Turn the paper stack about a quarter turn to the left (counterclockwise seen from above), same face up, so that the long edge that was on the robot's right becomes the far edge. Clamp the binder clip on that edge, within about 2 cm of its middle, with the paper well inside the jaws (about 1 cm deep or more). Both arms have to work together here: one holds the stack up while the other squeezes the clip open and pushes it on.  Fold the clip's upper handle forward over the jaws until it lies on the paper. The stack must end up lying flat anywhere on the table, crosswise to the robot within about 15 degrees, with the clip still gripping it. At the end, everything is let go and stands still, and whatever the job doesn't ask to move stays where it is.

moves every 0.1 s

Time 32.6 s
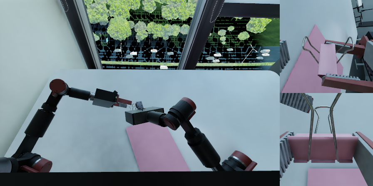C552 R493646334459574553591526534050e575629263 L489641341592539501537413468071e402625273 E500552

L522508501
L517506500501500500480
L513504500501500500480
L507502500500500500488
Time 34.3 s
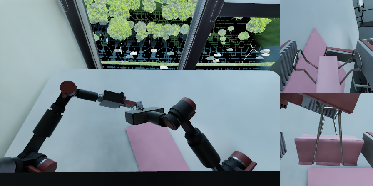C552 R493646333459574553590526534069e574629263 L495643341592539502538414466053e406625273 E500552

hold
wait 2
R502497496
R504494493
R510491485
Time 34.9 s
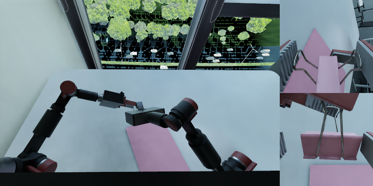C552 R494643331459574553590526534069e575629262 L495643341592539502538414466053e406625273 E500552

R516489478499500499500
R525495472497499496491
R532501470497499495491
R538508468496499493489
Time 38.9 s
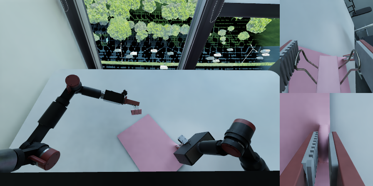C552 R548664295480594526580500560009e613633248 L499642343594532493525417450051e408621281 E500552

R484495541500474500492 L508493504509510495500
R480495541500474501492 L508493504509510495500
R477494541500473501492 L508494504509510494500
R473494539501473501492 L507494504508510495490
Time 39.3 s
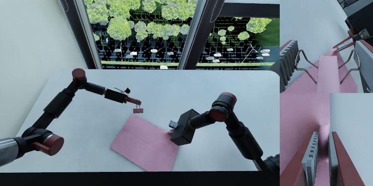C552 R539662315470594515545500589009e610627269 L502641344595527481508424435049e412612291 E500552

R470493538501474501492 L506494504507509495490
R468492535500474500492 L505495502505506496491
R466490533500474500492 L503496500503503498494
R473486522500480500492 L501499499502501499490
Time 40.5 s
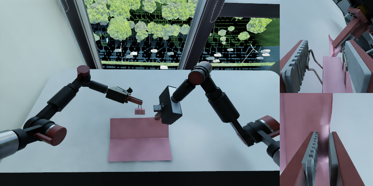C552 R522649327467594500500500600009e596613292 L504640343594524476500429430033e415607296 E500552

hold
hold
hold
hold
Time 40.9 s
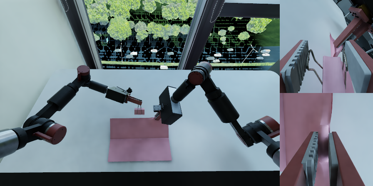C552 R522649326467594499500501600009e596614292 L503641344594524476500429430033e415606296 E500552

hold
L500502498
L499505497501499500500
L499508494
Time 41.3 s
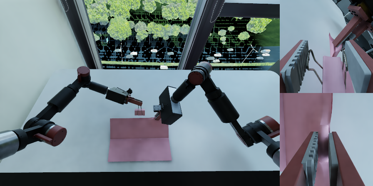C552 R522649326467594499500501600009e596614292 L504641343594524476499429429033e415607295 E500552

L500509492
L499510492
L499509492
L500509491
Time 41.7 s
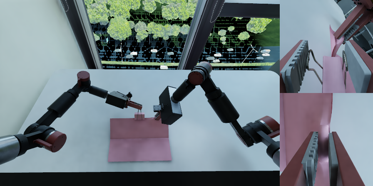C552 R522649326467594499500501600009e596614292 L504645339594523476500429429033e414611291 E500552

L500509491
L500507493
L500505495
L500503497
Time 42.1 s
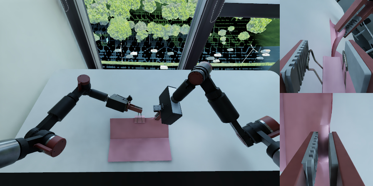C552 R522649326467594499500501600009e596614292 L504648336594523476499429429033e414614289 E500552

hold
hold
hold
L500499499500500500514
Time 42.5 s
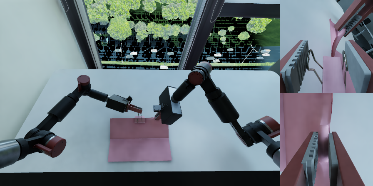C552 R522649326467594499500501600009e596614292 L504648336594523476499429429033e414614289 E500552

L500499498500500500510
L500499497500500500516
L500499495500500500511
L500499495500500500521
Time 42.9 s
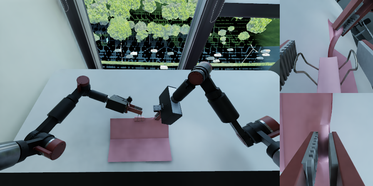C552 R522649326467594499500501600009e596614292 L504647335594523476500429429056e414616287 E500552

L500499496500500500515
L495495502500500500507
Re495503496 L490491508
R500501501e494504495 L486488512501500501500
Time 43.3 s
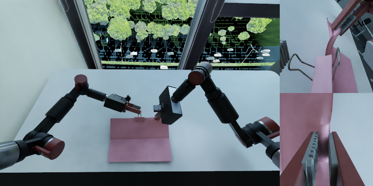C552 R522649327467594500500500600009e595614291 L501645336594524476500430429071e412615287 E500552

R500503502 L484487513503500501500
R500510506 L489496508511502503500
R499516510 L495504502517503506500
R500520511 L499509499521503507500
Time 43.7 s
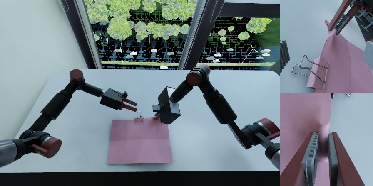C552 R521654329466594500500500600009e595615290 L497644339592534479502443418071e409615287 E500552

R500520511 L500512497523503507500
R500519508 L500513496523503508500
R500518506 L500513496523503508500
R500517505 L500512497523503507500
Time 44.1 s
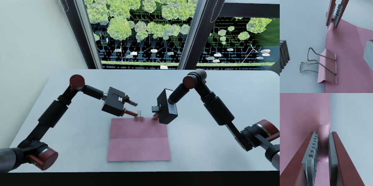C552 R521662333466594500500500600009e595616289 L497650338586550489502475403071e407621281 E500552

R500516504 L500512497523503507500
R500512503 L500510497517502506500
R500509502 L500507497512501504500
R500504501 L500503499507501502500
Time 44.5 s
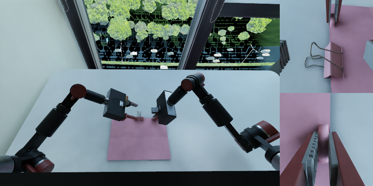C552 R521666334466594500500500600009e595617288 L498653337582557499500498400071e405624276 E500552

hold
hold
hold
hold
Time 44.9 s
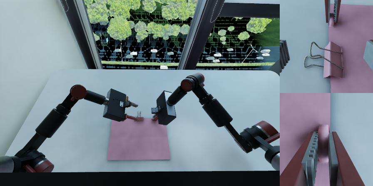C552 R521667334466594500500500600009e595617288 L498653337582557500500499400071e405624275 E500552

hold
L505506499
L510514498
L513520497
L514522495499500500500
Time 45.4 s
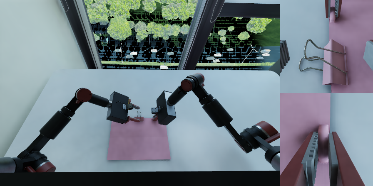C552 R521667334466594500500500600009e595617288 L501660336582558500500500400071e407625274 E500552

L508514489
L503506484
L500495480
L500486478
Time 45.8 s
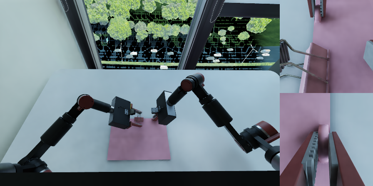C552 R521667334466594500500500600009e595617288 L503660330582557500500499400071e408628269 E500552

L500488476
L499492474
L499499472
L500504472
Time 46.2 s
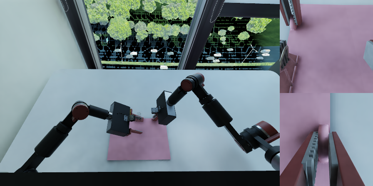C552 R521667334466594500500500600009e595617288 L503657320582557500500500400071e406631262 E500552

L500511475
L500515479
L500515485
L500513489
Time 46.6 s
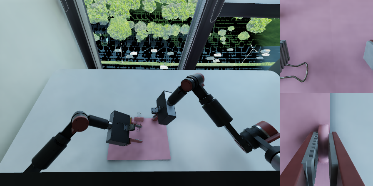C552 R521667334466594500500500600009e595617288 L503663311582557499500499400071e404634253 E500552

L499507495
L499502498
hold
hold
R500500500500500500522 L498495502
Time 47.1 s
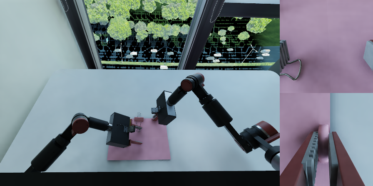C552 R521667334466594500500500600009e595617288 L503665310582557499500499400071e404634252 E500552

R500499500500500500522 L495491503
R503495500500500500526 L490485506
R505490500500500500514 L486480508
R511480500500500500517 L484476510
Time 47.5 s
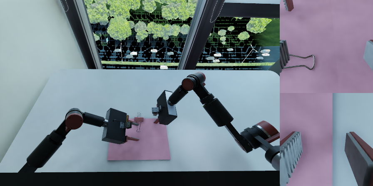C552 R523664333466594499499501600043e596616288 L499658313582557499500499400071e401633255 E500552

R516471500500500500513 L483475510
R518468501500500500513 L484475510
R517467501500500500508 L485477510
R513475501 L489483507
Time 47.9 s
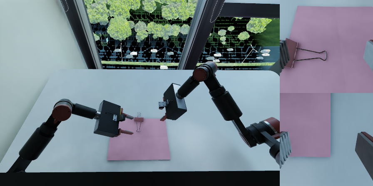C552 R529652333466594499499501600059e599614291 L493649316582557499500499400071e398631260 E500552

R509483501 L492488505
R505492500 L496494502
R501498500 L499498501
hold
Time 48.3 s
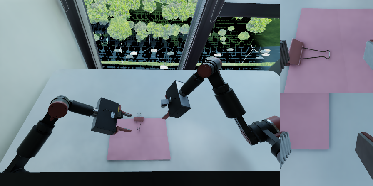C552 R531648334466594499499501600059e600612293 L491646318582557500500500400071e396630262 E500552

hold
hold
hold
hold
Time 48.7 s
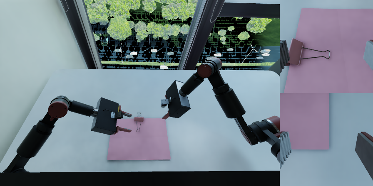C552 R531648334466594499499501600059e600612293 L491646318582557500500500400071e396630262 E500552

hold
hold
hold
hold
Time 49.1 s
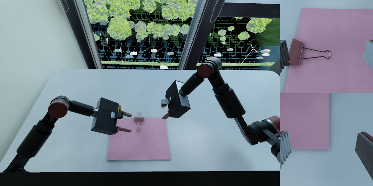C552 R531648334466594499500501600059e600612293 L491646318582557500500500400071e396630262 E500552

hold
hold
hold
hold
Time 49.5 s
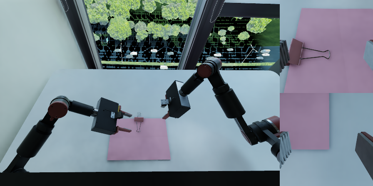C552 R531648334466594499500501600059e600612293 L491646318582557500500500400071e396630262 E500552

done
